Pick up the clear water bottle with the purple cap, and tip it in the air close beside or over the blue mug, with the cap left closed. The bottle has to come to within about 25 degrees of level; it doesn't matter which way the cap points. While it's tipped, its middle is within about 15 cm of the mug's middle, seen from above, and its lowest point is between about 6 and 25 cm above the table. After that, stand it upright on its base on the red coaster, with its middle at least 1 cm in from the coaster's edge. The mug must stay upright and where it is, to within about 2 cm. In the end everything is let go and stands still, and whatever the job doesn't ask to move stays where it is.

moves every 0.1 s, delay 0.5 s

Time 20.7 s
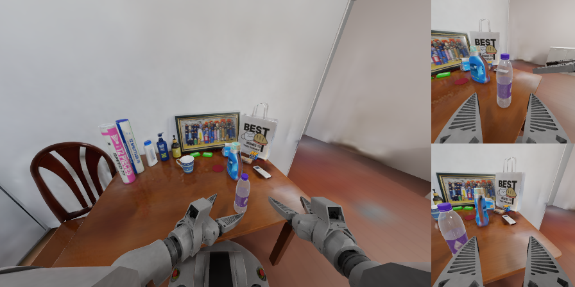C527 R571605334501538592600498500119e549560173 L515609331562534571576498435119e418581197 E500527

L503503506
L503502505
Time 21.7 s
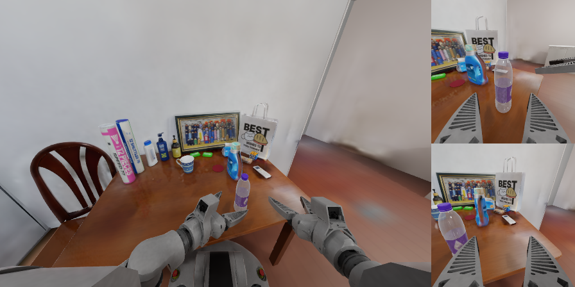C527 R571605334501538592600498500119e549560173 L519611335563534570575499434119e419587204 E500527

L508505509
L514509518
L519511526
L514508523
L514507523
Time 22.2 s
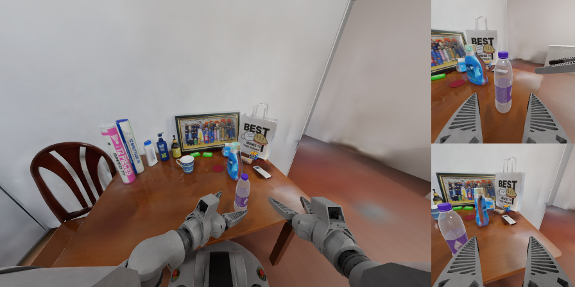C527 R571605334501538592600498500119e549560173 L520611336563534570574500433119e420588206 E500527

L519510525
L515508523
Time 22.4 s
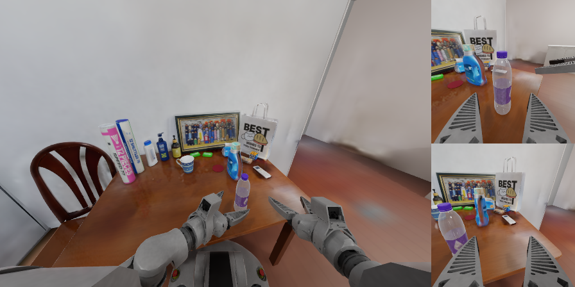C527 R571605334501538592600498500119e549560173 L522612337563534569574500433119e421590208 E500527

L511505519500499500493
L511506517500499500493
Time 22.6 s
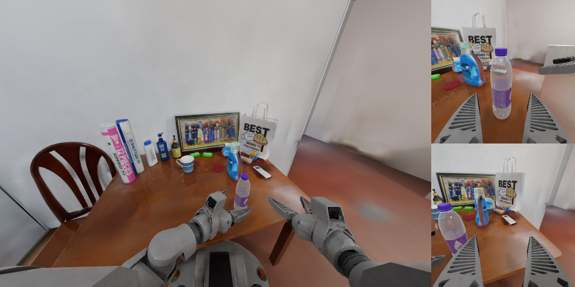C527 R571605334501538592600498500119e549560173 L526615342563534569574500433119e424593213 E500527

L507504511500499500486
L501501505500499500486
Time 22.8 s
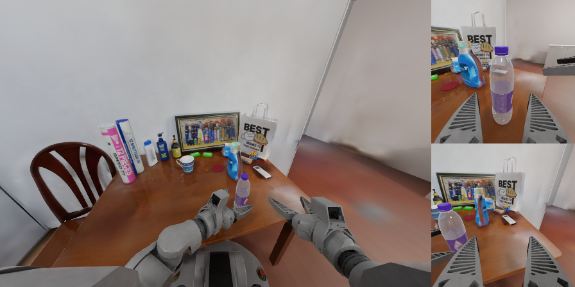C527 R571605334501538592600498500119e549560173 L529617346563534569574500433119e426596218 E500527

L500499502500499500486
L500499501500499500486
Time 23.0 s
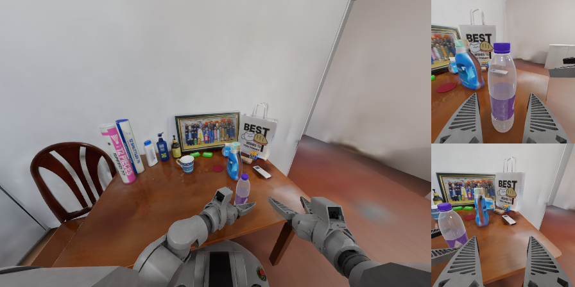C527 R571605334501538592600498500119e549560173 L532618350563534570574500433117e429598222 E500527

L499500501500500500486
L499500500500500500486
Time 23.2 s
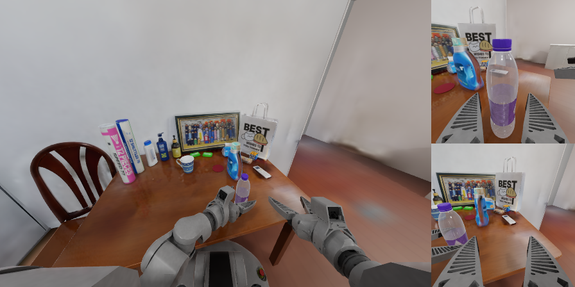C527 R571605334501538592600498500119e549560173 L534620352563534570574500433109e431600225 E500527

L500500500500500500486
L501500499500500500486
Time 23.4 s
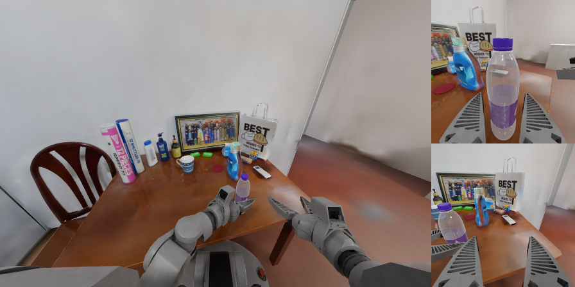C527 R571605334501538592600498500119e549560173 L535619353563534570575500433094e431600226 E500527

L500500500500500500486
L500500500500500500486
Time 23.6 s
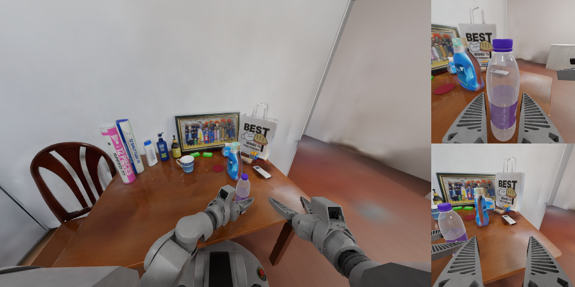C527 R571605334501538592600498500119e549560173 L535619353562534570575500434084e431600226 E500527

L500500500500500500486
L500500500500500500493
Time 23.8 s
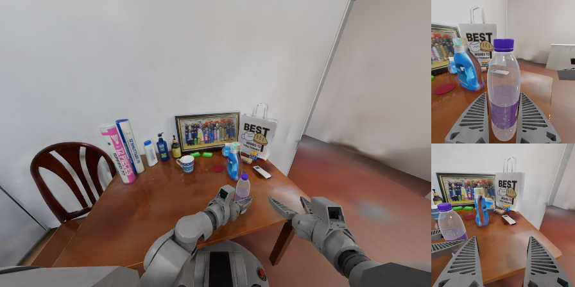C527 R571605334501538592600498500119e549560173 L535619353562534570575500434073e431600226 E500527

L500500500500500500493
L500494500500500500493
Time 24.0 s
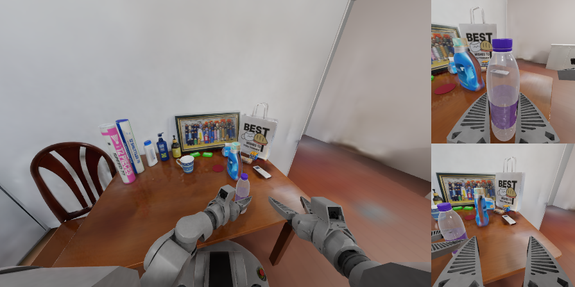C527 R571605334501538592600498500119e549560173 L535619353562534570575500434068e431600226 E500527

L500488500
L500472500
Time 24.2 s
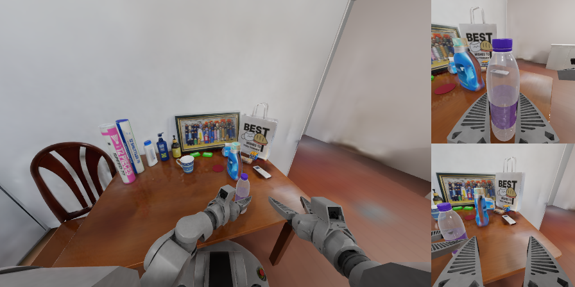C527 R571605334501538592600498500119e549560173 L535619353562534570575500434067e431600226 E500527

L501459501
L501452502
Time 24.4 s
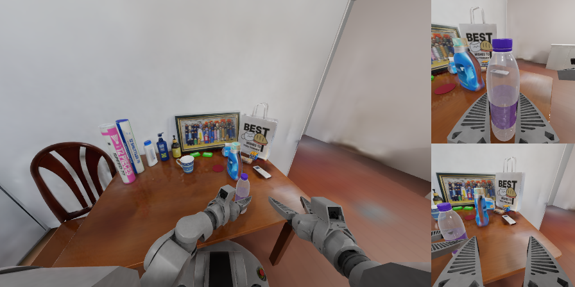C527 R571605334501538592600498500119e549560173 L535619353562534570575500434067e431600226 E500527

L500453503
L499469503
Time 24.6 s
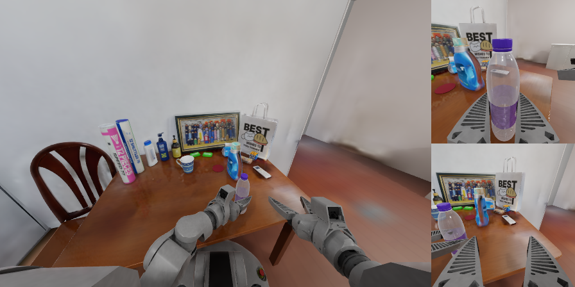C527 R571605334501538592600498500119e549560173 L534619353562535570575500434067e431600226 E500527

L499486503
L500496501
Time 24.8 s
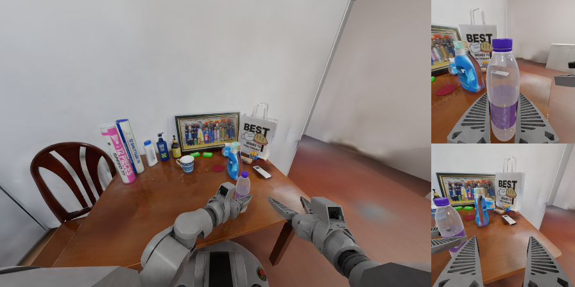C527 R571605334501538592600498500119e549560173 L534614353562535570575500434067e432601228 E500527

L500497501
L500497501
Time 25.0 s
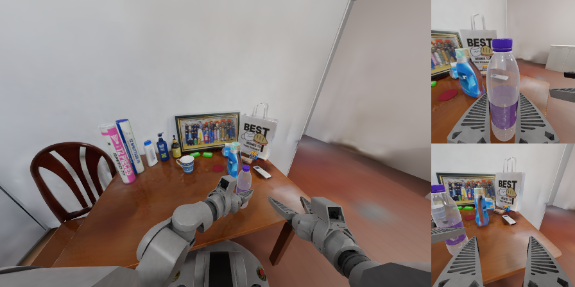C527 R571605334501538592600498500119e549560173 L535605353562535570575500434067e434601231 E500527

L501497501
L500497501
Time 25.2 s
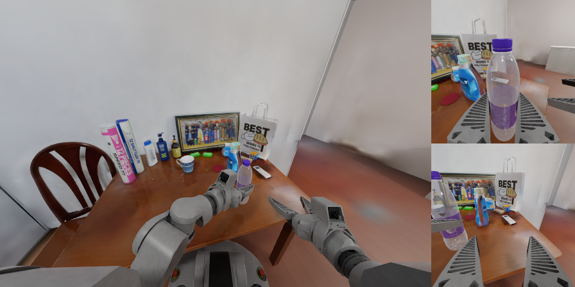C527 R571605334501538592600498500119e549560173 L534601353562535570575500434067e435602234 E500527

L500498500
hold
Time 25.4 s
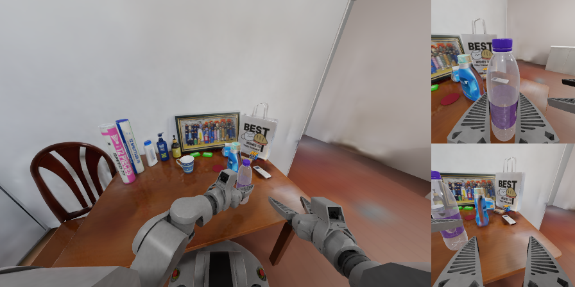C527 R571605334501538592600498500119e549560173 L534600353562535570575500434067e435602235 E500527

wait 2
L493499510500498500490
L486499520500496500490
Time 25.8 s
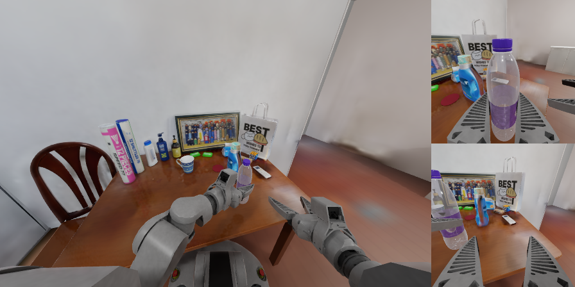C527 R571605334501538592600498500119e549560173 L535600353562535570575500434067e435602235 E500527

L481499527499495500490
L481499528499495499490
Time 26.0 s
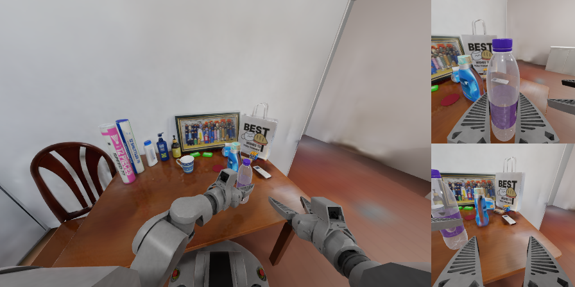C527 R571605334501538592600498500119e549560173 L535600353562535570575500434067e435602235 E500527

L485499524500496499490
L486499523500497499490
L484497526500496499490
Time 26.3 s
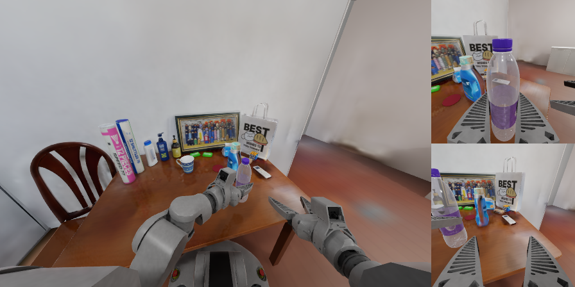C527 R571605334501538592600498500119e549560173 L531599357560534572577500436067e436602236 E500527

L482496530500495499490
L490498519
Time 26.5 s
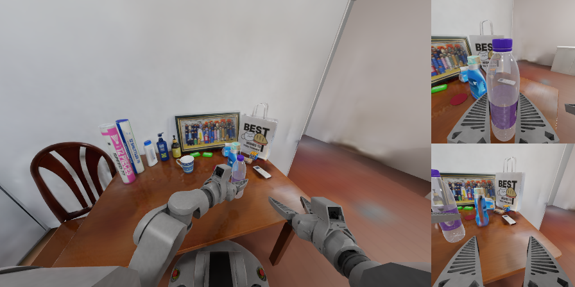C527 R571605334501538592600498500119e549560173 L526599363557535575579500439067e437603238 E500527

L489499519499497500490
L485499524499496500490
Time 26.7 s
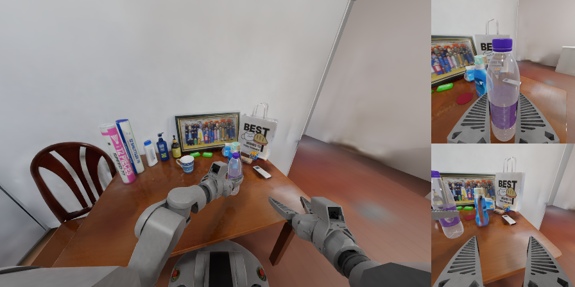C527 R571605334501538592600498500119e549560173 L524600366555535576581500441067e437603240 E500527

L480498530500495499490
L488499519500497499490
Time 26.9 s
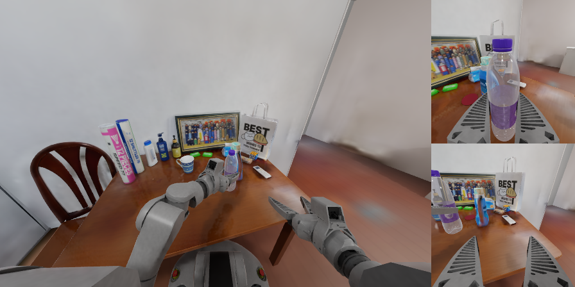C527 R571605334501538592600498500119e549560173 L519599374552534578583500445067e438603243 E500527

L490498519500497499490
L485497525500496499490
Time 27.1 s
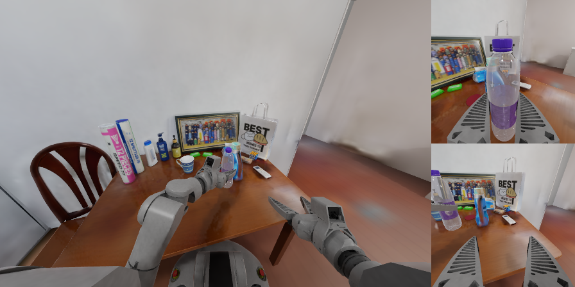C527 R571605334501538592600498500119e549560173 L517598376551534579584500446067e438603245 E500527

L480497531500495500490
L489497520500497500490
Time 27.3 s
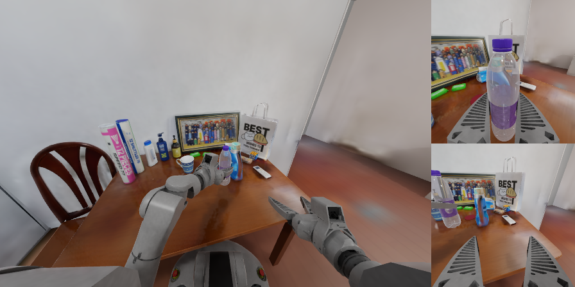C527 R571605334501538592600498500119e549560173 L513598381548535581586500449067e439603248 E500527

L488497520500497499490e508499511
L483499526500496499490e508498514
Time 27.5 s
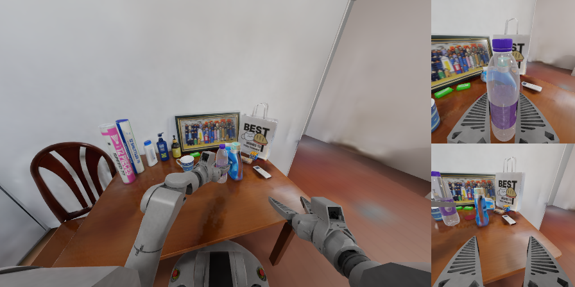C527 R571605334501538592600498500119e549560173 L510598385546535582587500451067e440603250 E500527

L479498531500494500490
L488496521501496500490
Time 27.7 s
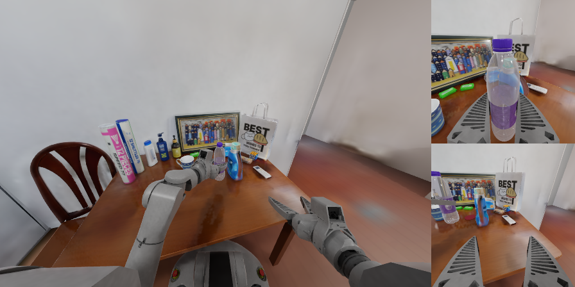C527 R571605334501538592600498500119e549560173 L505598392542535584589500455067e440603253 E500527

L486496522501496500490
L481497527500495500490
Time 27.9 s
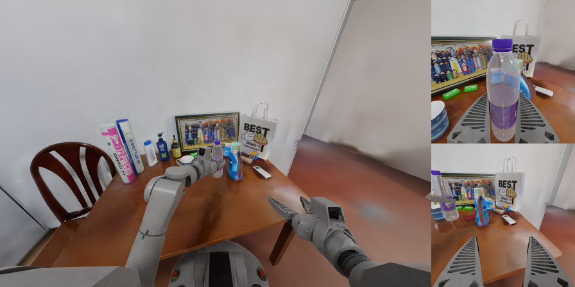C527 R571605334501538592600498500119e549560173 L503598395541535584590500456067e441602256 E500527

L481496527500495500490
L482496527501496500490
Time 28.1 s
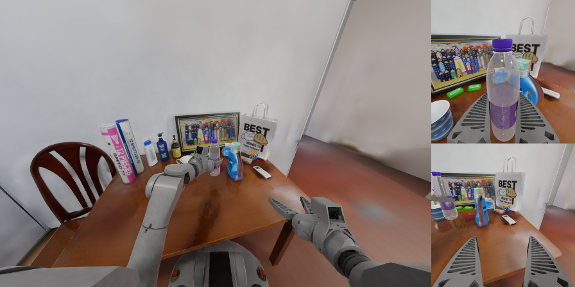C527 R571605334501538592600498500119e549560173 L499598400539535585591499459067e442602258 E500527

L479497529501495500490
L480496529501495500490
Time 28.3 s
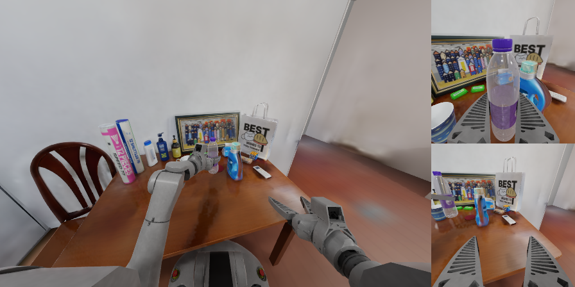C527 R571605334501538592600498500119e549560173 L497598404536535586592499461067e443602261 E500527

L484495527500495500490
L485496523499495496490
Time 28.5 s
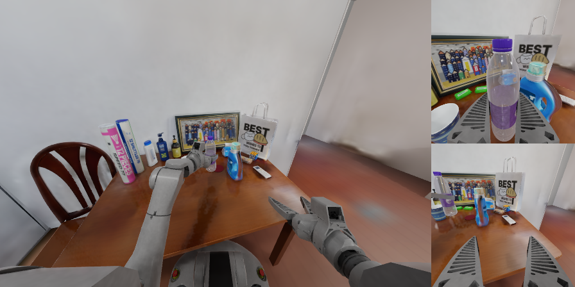C527 R571605334501538592600498500119e549560173 L492597410533535588594499465067e443601265 E500527

L486496521498494492490
L490497517497493488490
